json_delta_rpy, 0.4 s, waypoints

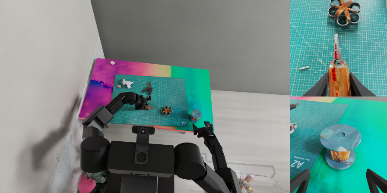R 342 -386 50, 88 28 -38, 30 -95 -1, 84. L 445 -5 59, 5 -63 -77, -100 -9 1, 31. Camera -159 -8 1228, 51 1 -86, 7 -100 2

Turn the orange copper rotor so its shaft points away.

{"right": {"position": {"x": -0.1, "y": 0.3, "z": -0.2}, "rotation": {"roll": -0.1, "pitch": -0.1, "yaw": 0.1}, "grip": 0.85}, "left": {"position": {"x": 3.5, "y": 0.1, "z": 5.9}, "rotation": {"roll": -0.5, "pitch": -0.6, "yaw": 0.2}, "grip": 0.20}}
